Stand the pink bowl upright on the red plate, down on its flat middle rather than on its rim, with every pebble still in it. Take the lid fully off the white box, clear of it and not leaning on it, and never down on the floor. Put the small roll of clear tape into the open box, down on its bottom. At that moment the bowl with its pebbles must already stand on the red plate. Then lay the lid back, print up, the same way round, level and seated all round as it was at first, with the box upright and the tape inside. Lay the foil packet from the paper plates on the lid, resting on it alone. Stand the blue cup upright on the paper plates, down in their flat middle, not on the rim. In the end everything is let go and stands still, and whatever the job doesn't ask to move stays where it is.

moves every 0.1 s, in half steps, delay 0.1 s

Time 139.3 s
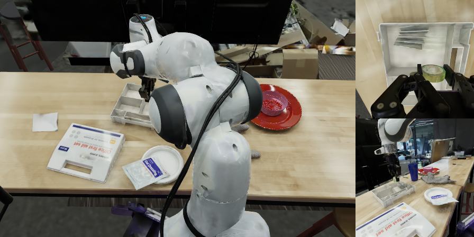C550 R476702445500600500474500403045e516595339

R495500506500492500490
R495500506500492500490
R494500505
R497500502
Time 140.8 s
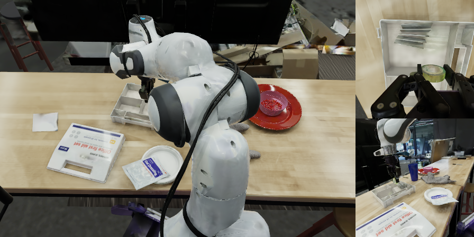C550 R475705445500600499478499402045e516597342

R498596504
R498570504
R498548504506504501490
R497526502506504501490
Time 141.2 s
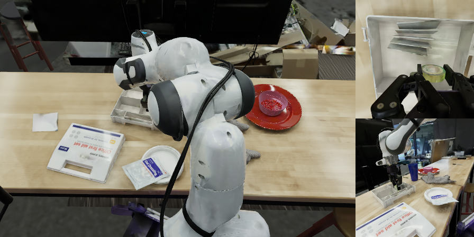C550 R475718445500600497479497402045e515600347

R498514501506504501490
R498506501506504501515
R498506501506504501515
R498498501506504501515
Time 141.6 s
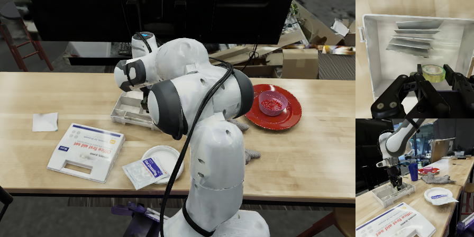C550 R475720445500600497479497402047e515601348

R498490501506504501510
R498476501506504501500
R500462500506504501500
R500414500506504501500
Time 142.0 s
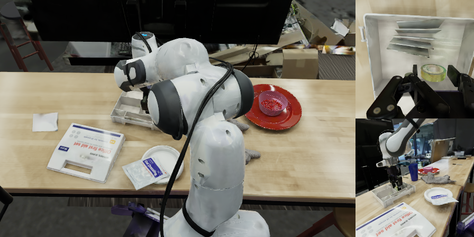C550 R475719446500600497479498402060e515601347

R500374497
R500384493
R497410487
R495452484
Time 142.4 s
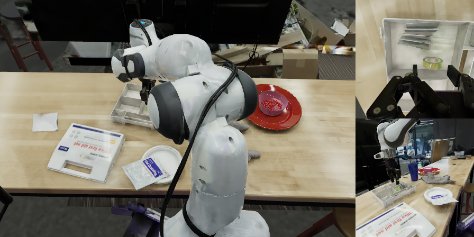C550 R476706448501600501479501402060e515598343

R495482484
R495496484495504504500
R495498486495504504500
R496496488
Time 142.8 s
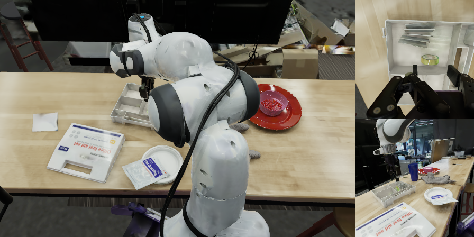C550 R475702447501600501479501402060e516596341

R500496493
R502496496
R503496498
R502496496
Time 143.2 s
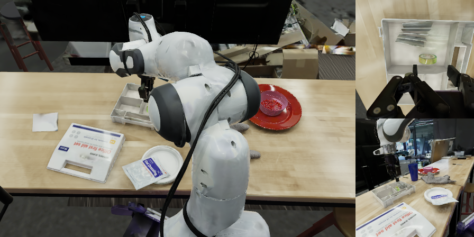C550 R475702446500600499478499403060e516596341

R500496497
hold
hold
hold
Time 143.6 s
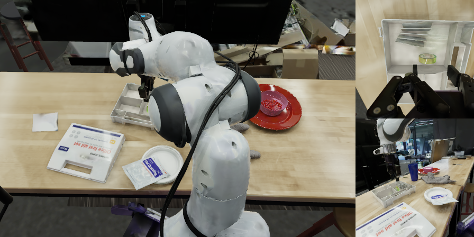C550 R475701446500600499477499403060e516596341

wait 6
R492500496e498498497
R464502480e494496492
R423506456503500498500e485492484
R379508424505502496500e477488473
